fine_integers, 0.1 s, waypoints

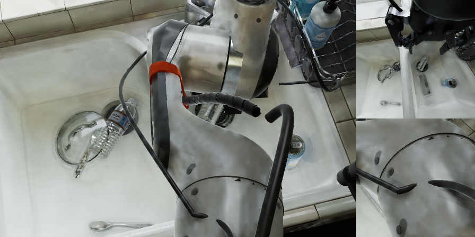R 462 -203 157, 10 2 -100, -20 -98 -4, 88. Camera 85 -17 1001, 34 -9 -94, -25 -97 0
46239,-20279,15694,-30904,3213,-1475,8760

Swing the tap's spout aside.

48955,-25738,15916,-30815,2927,-807,8760
